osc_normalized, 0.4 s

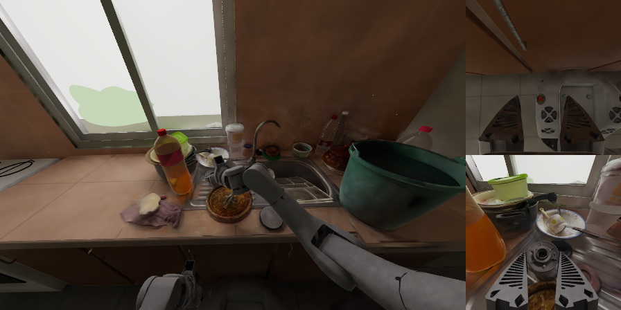R 603 168 56, 70 41 -58, 50 -86 -1, 82. L 198 228 -304, 17 1 -99, 0 -100 0, 119. Base. Camera 50 28 556, 84 4 -55, 2 -100 -3

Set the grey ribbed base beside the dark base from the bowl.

[-0.205, -0.402, 0.142, 0.036, -0.089, -0.047, -0.29, 0.000, 0.000, 0.000, 0.000, 0.000, 0.000, -0.98, 0.000, 0.000, 0.000]
